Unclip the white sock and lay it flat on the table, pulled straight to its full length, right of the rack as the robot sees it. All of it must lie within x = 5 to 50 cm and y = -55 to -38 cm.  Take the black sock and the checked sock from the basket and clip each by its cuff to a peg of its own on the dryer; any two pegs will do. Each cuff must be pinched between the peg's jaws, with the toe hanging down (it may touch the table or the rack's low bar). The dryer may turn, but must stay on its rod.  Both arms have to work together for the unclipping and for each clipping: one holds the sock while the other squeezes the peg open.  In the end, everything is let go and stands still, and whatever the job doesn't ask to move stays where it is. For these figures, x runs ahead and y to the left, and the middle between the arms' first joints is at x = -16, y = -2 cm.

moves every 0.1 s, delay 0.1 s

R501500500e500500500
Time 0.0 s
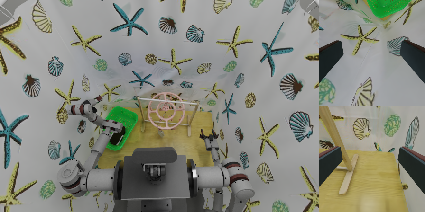C560 R595808380500535594600499500079e582784216 L398731391499580559423537448078e413749361

R503501501500501500500e500500500 L502501501
R505502501500503500500e500500500 L502501501
R508503501501504499500e500500500 L502501500
R509504502501505499500e500500500 L502501500
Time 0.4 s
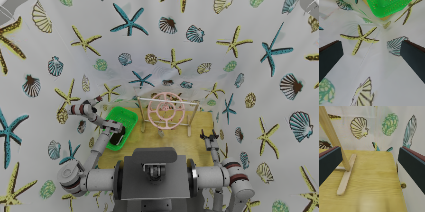C560 R596809380503534594600498497079e582784216 L398731391499580559423537448078e413749361

R511505502501506499500e499501501 L502501500
R511503502502506498500e499501501
R511502502503506498500e499500500
R509500503504505497500e499501501
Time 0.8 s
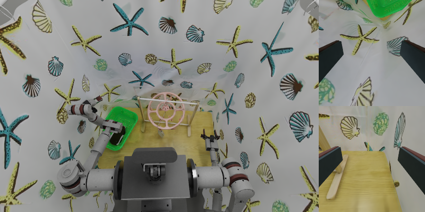C560 R601812380513532594599496488079e581784216 L398731391499580559423537448078e413749361

R507499503505505497500e499501501
R504496504507504497500e499501501
R499494504507502497500e499501501
R494493504508501497500e499501501
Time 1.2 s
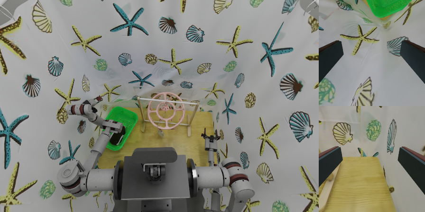C560 R603811381520523595598492481079e581784216 L398731391499580559423537448078e413749361

R489491505509499497500e499501501
R482491505509496498500e500501501
R475492505509494498500e501501501
R469494504508492498500e499501501
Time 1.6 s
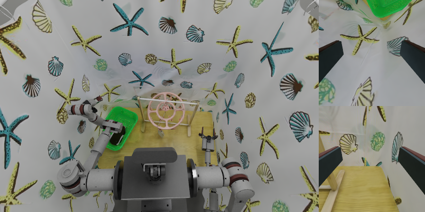C560 R597807383517509598598491483079e580784217 L398731391499580559423537448078e413749361

R463495503507490499500e498501501
R458497501506488499500e498501501
R454501499505486500500e498501501
R451505496504485500500e499501501
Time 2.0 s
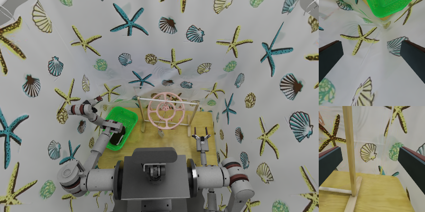C560 R579805383500498600600491499079e579785217 L398731391499580559423537448078e413749361

R449509494502484501500e499501501
R450513491500483501500e499501501
R451515488499484501500e499501501
R453517486497485501500e499501501
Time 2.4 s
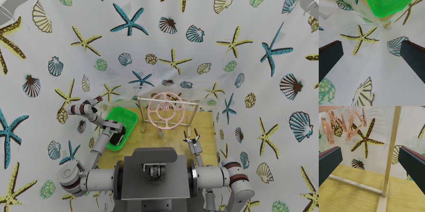C560 R557810379475496597597492524079e579785217 L398731391499580559423537448078e413749361

R456519484496485501500e499501501
R461519484496486501500e499501501
R467519484495488501500e499501501
R472518485495490501500e500501501
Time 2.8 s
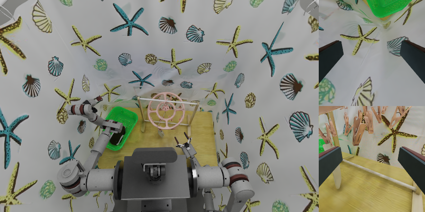C560 R538818371454501589589496546079e578785217 L398731391499580559423537448078e413749361

R477515486495491500500e500501501
R482513489496493500500e500501501
R489509492497495500500e500501501
R495505496e500500501
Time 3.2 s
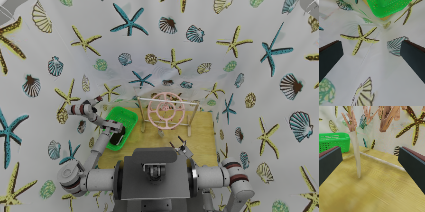C560 R527825364443507582582499557079e578785217 L398731391499580559423537448078e413749361

Re500500500
R502499502
R502498502
R502498502
R502499501
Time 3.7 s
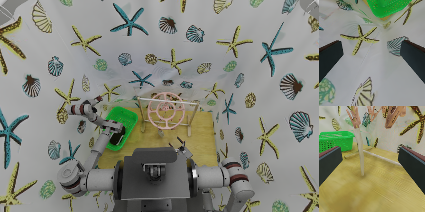C560 R526826363442508581581500558079e578785217 L398731391499580559423537448078e413749361

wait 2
L500502502e500502499
L501505505e499508496
L503511509501500499500e498515492
L505518514501500498500e498524487
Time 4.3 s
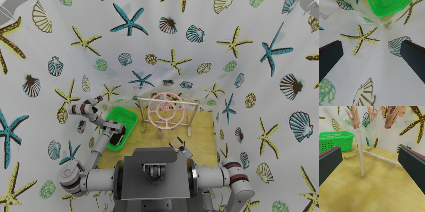C560 R526826364442508581581500558079e578785217 L398732393499580560423538449078e413752360

L508525517500501497500e497530482
L512531518500501496500e496535478
L517537519500501494500e496540471
L523543517500501492500e496544465
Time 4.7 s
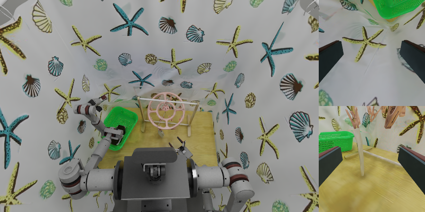C560 R526826364442508581581500558079e578785217 L403742401504578562424543451078e412765352

L529549514499502490500e496546459
L535554510498502488500e495546453
L540557504497501485500e494545446
L546560496496501482500e494543440
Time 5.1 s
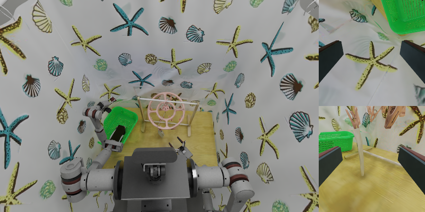C560 R526826364442508581581500558079e578785217 L417761408519576562432556453078e410783334

L550561487494501480500e494540434
L553561478492500477500e494535430
L554557470490498475500e494529426
L553553462487497474500e494523425
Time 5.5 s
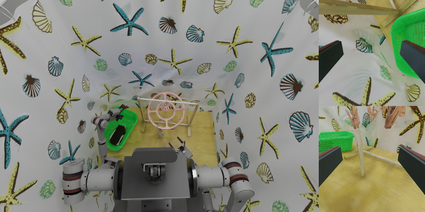C560 R526826364442508581581500558079e578785217 L439785403544570557453572448078e409798307

L551547457485495472500e494516423
L548540454484493471500e494510422
L543533451482492471500e494503423
L536527451481490472500e494497426
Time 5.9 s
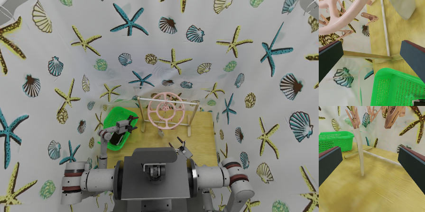C560 R526826364442508581581500558079e578785217 L461801387567555549491572431078e407805275

L530521453480489473500e494492429
L524517455480489475500e495487434
L517514460480488476500e495484439
L512512464480488478500e496481444
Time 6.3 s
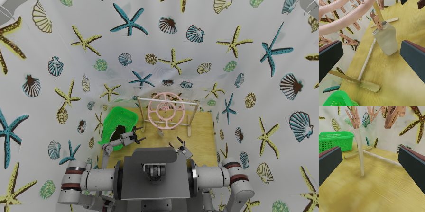C560 R526826364442508581581500558079e578785217 L474808370579538549529547417078e405801247

L507510468482488481500e496480451
L503508473484489484500e496480457
L501508477486491486500e497482465
L499506482489492489500e498485473
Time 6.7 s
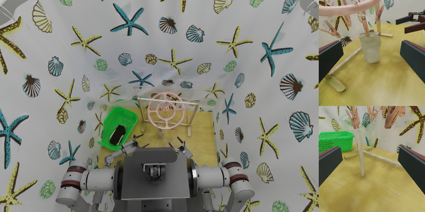C560 R526826364442508581581500558079e578785217 L477811358579528554552515416078e404794228

L499505487491494492500e498488480
L500503492495497496500e499493489
L499502497e499497496
hold
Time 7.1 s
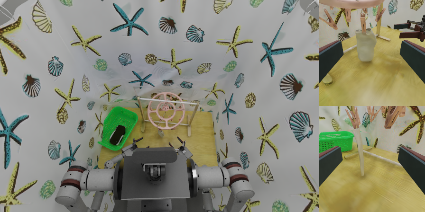C560 R526826364442508581581500558079e578785217 L477813354578526557559501419078e404790220

hold
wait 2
R498500507501499501500e498506508
R495500524503495501500e493518528
R492498542504491502500e488529550
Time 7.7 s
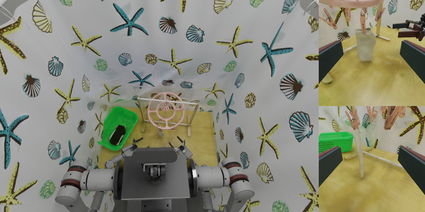C560 R525826367439505579579500561079e576789224 L477813354578526557559501419078e404790220

R490494552504490503500e485531563
R490492548503491503500e486525561
R493492533502494502500e491515542
R497496515e496506518
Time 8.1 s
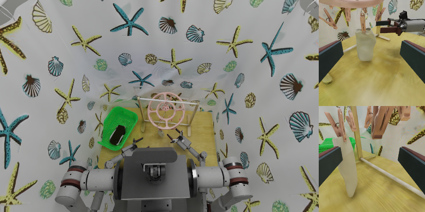C560 R521824384430500571571500570079e572797241 L477813354578526557559501419078e403790220

R500499504
hold
hold
hold
R496500499500500500461 L504499505501500498486
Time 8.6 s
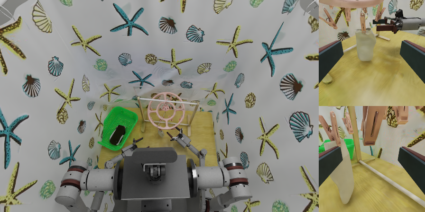C560 R521823386429499570570500571079e571799246 L477813354578526557559501419078e404790220

R493500498500500500461 L507499510502500497486
R492500497500500500470 L508499512502499497489
R493500497500500500490e505500496 L509498512502499497500
R493500497e507500496 L509498511503500496500e493507512
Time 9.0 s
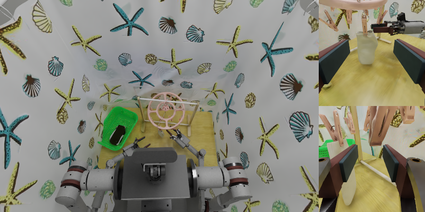C560 R518823386429499570570500571039e570798245 L479813357578522558560500420064e404791223

R492501496 L508498512503500496500e491507513
R493500497 L506500509
R493500495 L507499510502500497486
R492500492 L508499511503500496486
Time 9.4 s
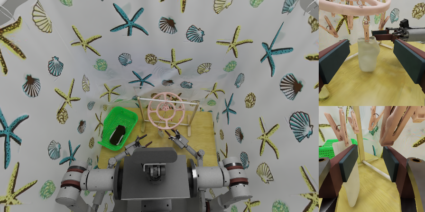C560 R515823384429499570570500571039e571798243 L483812362579515559560500420061e403794228

R492500491e505498492 L507499510502500497490
R492500492e507499493 L507498509502499498500
R493501492 L507499509502499498500
R494500494 L506499508501500497500e494505510
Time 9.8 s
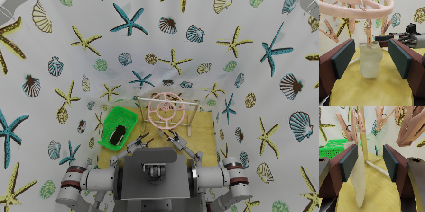C560 R512823380429500570570500571039e571797240 L485812366579510560560500420050e403796232

R494500495 L505499507501500498500e492505510
R494500495 L504500506502500499500
R495500495e506500496 L503499506
R497500496e509500497 L503500505501500498500
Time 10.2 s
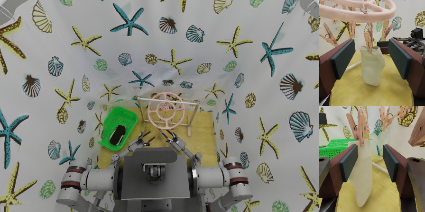C560 R509823379429499570570500571039e570796239 L487811369579506560561500420050e402797235

R496501498 L502500503
R495501500
R495500501
R496500501
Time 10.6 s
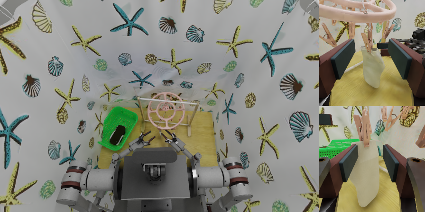C560 R508823378429499570570500571039e572796238 L488811369580505560560500420050e402798236

R497500500 Le493501502
R497500500e507502501 Le493501502
R497500501e508502501
R497500500
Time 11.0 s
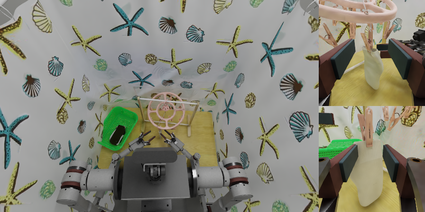C560 R507823378429500570570500571039e572796238 L488811369580505560561500420050e401798236

R498500501
R498500501
R497500500
R497500500
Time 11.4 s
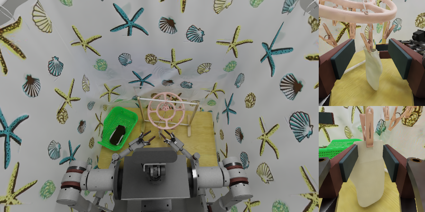C560 R506823378429500570570500571039e573797238 L488811369579505561561500420050e401798236

R498500500
R498500500e506502501
R498500501e507502501
R497501500
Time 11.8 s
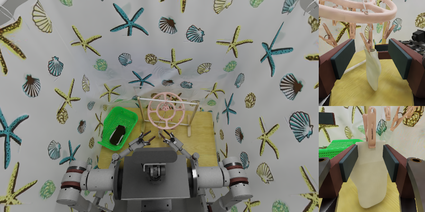C560 R505823378429500570570500571039e573797238 L488811369579505561561500420050e401798236

R497500501
hold
R500500500500500500539
R500500500500500500539
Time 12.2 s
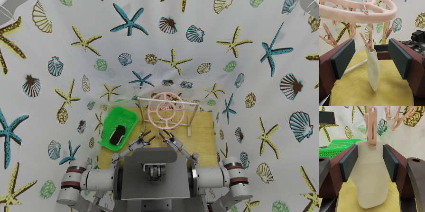C560 R504823378429500570570500571044e574797239 L488811369579505561561500420050e401798236

R500500500500500500527
R500500500500500500509
hold
hold
